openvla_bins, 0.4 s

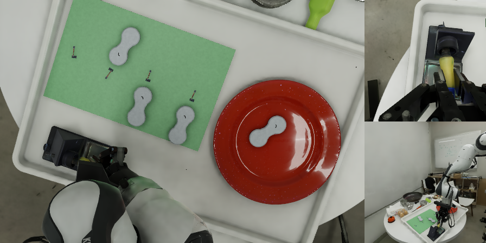R -162 84 821, -53 -26 81, 23 -96 -15, 18. Camera 855, -3 15 -99

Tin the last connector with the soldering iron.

128 128 128 128 128 127 0
